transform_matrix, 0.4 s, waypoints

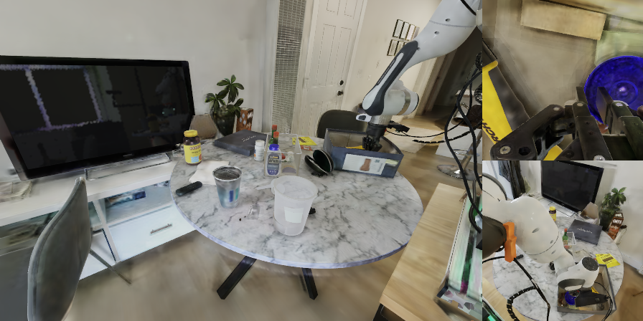R 409 -387 39, 0 2 -100, -68 73 1, 18. Camera 146 637 430, 69 -58 -43, -64 -77 0
matrix: -0.729 -0.685 0.001 0.409 -0.685 0.729 0.018 -0.387 -0.013 0.012 -1.000 0.039; gripper: 0.018

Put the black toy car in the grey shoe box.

matrix: -0.758 -0.652 -0.019 0.408 -0.652 0.758 -0.011 -0.381 0.021 0.004 -1.000 0.094
